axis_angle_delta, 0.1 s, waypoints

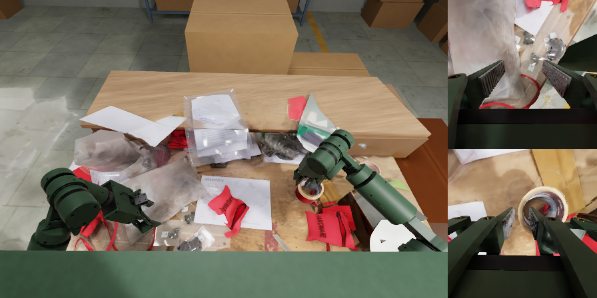R 499 -313 88, 15 -4 -99, -23 -97 0, 27. L 354 231 143, 14 -26 -96, -88 -47 0, 68. Base. Head 0 54. Camera 115 0 849, 58 0 -81, 0 -100 1

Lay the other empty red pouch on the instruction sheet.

right position: -2.5 -1.5 3.5; rotation: 0.87 -0.43 0.23 0.5; gripper: 2.8
left position: 0.0 0.0 0.0; rotation: -0.84 0.09 -0.53 0.6; gripper: 7.0
base: 0.0 0.0 0.1
head: 0.0 -0.3
